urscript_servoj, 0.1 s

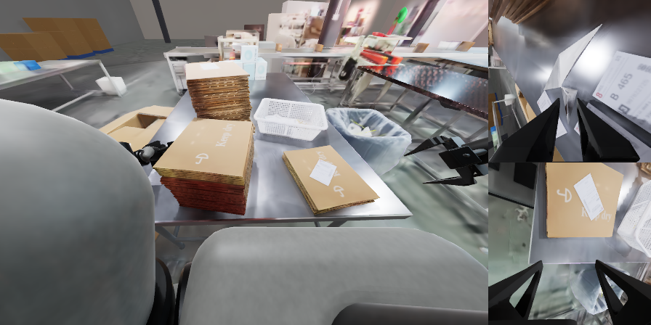R joints -66 104 -73 -86 4 -52 -46, 340 -471 189, 32 31 -90, 89 24 39, 88. L joints -62 66 -84 -73 22 -5 -9, 548 428 44, 68 -7 -73, -70 -35 -62, 27. Torso joints 517. Base. Camera 63 61 499, 69 0 -72, 0 -100 0
servoj([-1.1495, 1.8145, -1.2692, -1.4977, 0.0696, -0.8993, -0.7990]) # right
rq_move(6) # right
servoj([-1.0742, 1.1468, -1.4638, -1.2677, 0.3884, -0.0852, -0.1646]) # left
rq_move(178) # left
set_torso([0.517])
set_base([0.000, 0.000, 0.0000])

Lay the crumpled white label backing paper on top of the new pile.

rq_move(4) # right
rq_move(200) # left
set_base([0.000, 0.000, 0.0001])
